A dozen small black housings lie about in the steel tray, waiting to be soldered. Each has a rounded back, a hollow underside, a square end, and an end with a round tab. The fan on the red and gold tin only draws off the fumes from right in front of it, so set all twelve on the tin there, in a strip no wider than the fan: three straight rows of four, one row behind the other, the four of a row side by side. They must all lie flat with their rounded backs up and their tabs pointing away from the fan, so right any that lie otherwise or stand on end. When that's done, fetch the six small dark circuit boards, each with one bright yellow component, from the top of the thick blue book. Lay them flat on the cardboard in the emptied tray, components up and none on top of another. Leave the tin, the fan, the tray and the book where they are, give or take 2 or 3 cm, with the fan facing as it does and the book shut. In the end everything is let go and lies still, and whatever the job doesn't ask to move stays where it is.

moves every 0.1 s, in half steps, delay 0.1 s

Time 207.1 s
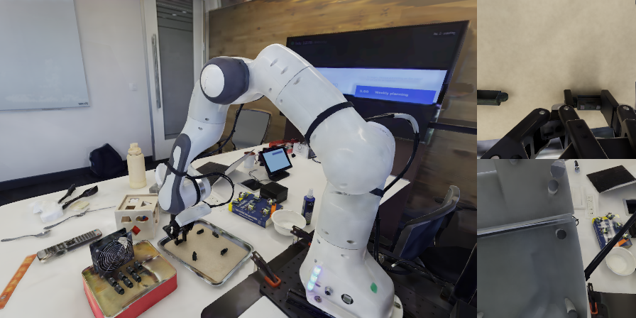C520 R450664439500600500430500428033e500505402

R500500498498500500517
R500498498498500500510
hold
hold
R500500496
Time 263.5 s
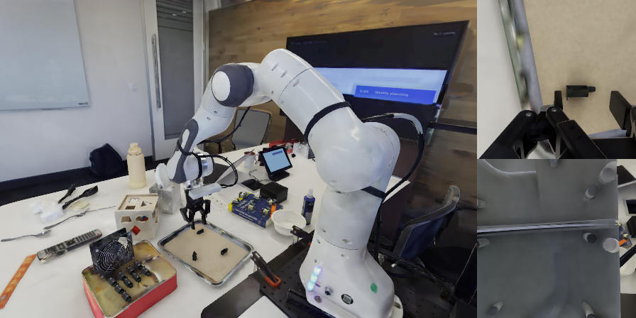C520 R466658457519596478426499432052e507507412

R498530502
R496528504
R496526502
R498526502
R498526502
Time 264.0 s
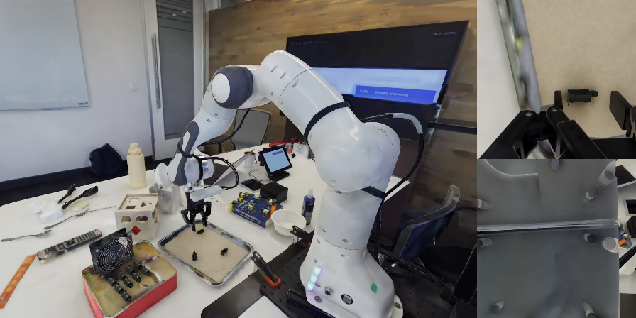C520 R467661457519596478426499433052e507508412

R498526502
R498524502
R498522502
R498520502
R498518502
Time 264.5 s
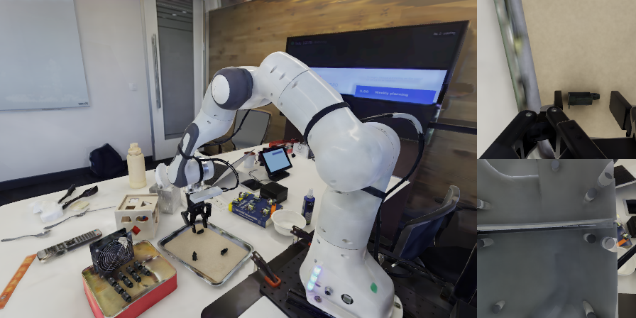C520 R467662456519596478426499433052e507509412

R496516502
R496516502
R496516502
R498516502
R498512502
R496506502
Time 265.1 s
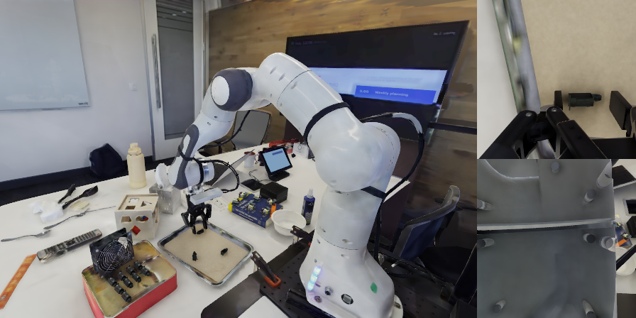C520 R468664456519596479426500433052e507510412

R496502504
R494498504
R494498504
R496498502
hold
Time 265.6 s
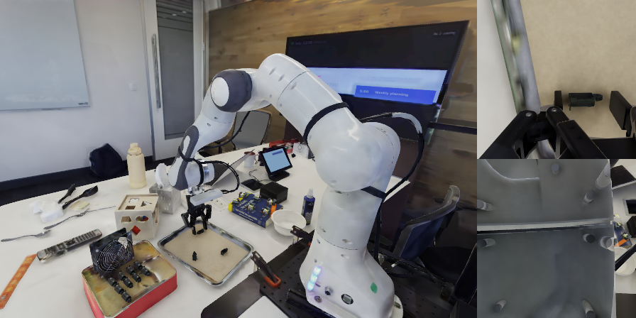C520 R467664457518596479426499433052e506510412

hold
hold
hold
R500500500500498498460
R500500500500498498460
R502500500500498498460
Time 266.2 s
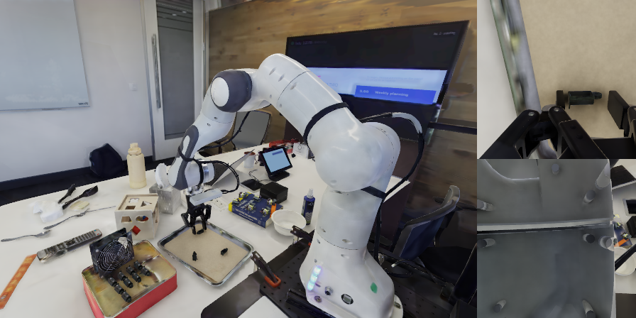C520 R467664457518596479426499433038e506511412

R502500498500498498461
R502500498500498498467
R502500498500498498467
R502500500500500498467
hold
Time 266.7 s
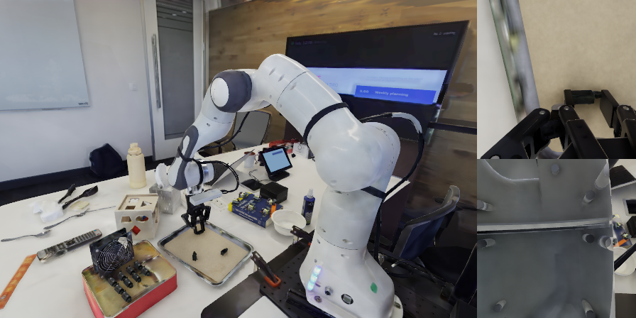C520 R467664456518596479426499433033e506511412

hold
R502500504
R502500504
R502490502
R502478502
R502476500506488508490
